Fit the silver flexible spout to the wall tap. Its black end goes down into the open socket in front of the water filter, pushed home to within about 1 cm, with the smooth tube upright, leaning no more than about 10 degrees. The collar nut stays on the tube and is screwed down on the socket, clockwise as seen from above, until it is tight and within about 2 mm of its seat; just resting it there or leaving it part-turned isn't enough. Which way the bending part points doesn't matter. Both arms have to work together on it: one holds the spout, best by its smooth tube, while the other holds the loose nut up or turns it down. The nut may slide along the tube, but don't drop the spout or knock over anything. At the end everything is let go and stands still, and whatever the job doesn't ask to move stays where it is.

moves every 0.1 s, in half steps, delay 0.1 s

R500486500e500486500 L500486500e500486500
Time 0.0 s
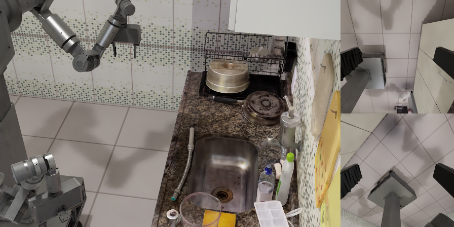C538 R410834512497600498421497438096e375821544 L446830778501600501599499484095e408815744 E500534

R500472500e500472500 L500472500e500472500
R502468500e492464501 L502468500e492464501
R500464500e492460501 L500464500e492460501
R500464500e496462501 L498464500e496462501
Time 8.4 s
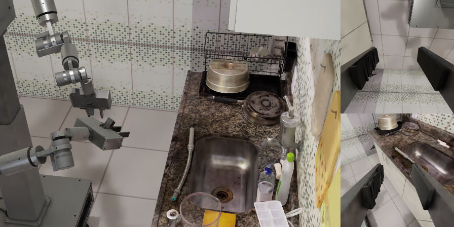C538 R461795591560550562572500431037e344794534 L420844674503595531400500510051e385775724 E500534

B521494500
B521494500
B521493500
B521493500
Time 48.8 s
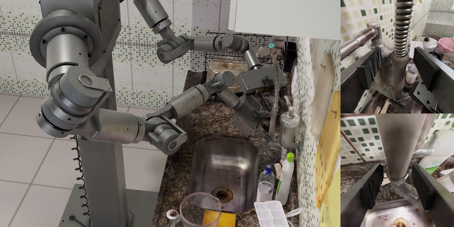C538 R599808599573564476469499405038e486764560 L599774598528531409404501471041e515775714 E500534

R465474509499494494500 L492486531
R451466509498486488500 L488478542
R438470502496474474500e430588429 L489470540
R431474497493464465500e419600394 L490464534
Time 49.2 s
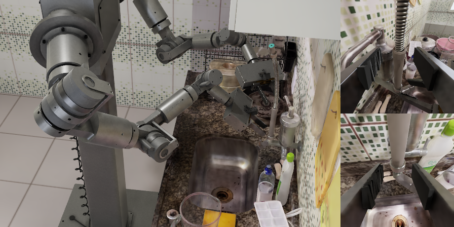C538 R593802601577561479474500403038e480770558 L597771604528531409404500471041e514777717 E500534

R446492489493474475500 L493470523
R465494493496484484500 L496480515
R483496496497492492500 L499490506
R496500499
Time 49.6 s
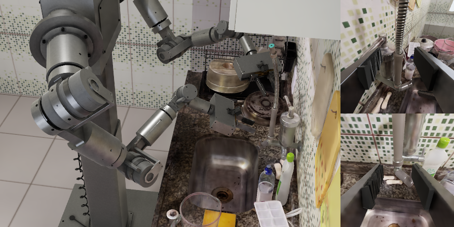C538 R582798600590542495494500400038e467785541 L595764610528531409404501471041e515778720 E500534

hold
hold
hold
hold
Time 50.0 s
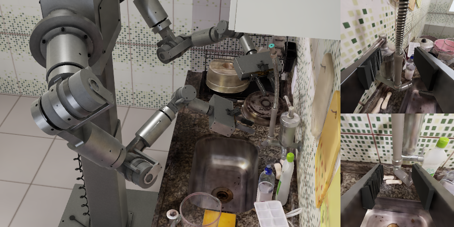C538 R581798600591542495494500400038e466786540 L595764610528531409404501471041e515778720 E500534

hold
hold
hold
hold
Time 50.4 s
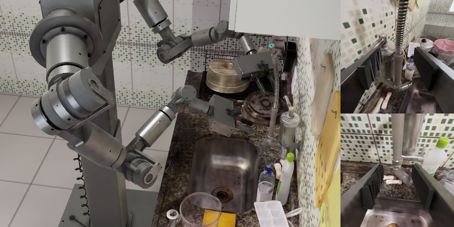C538 R581798600591542495494500400038e466786540 L595764610528531409404500471041e515778720 E500534

hold
hold
hold
hold
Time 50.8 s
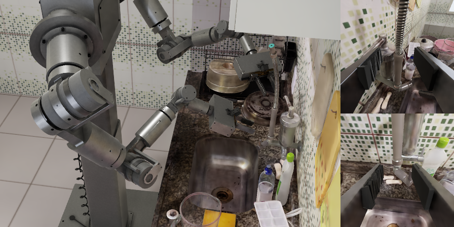C538 R581798600591542495494499400037e466786540 L595764610528531409404500471041e515778720 E500534

done
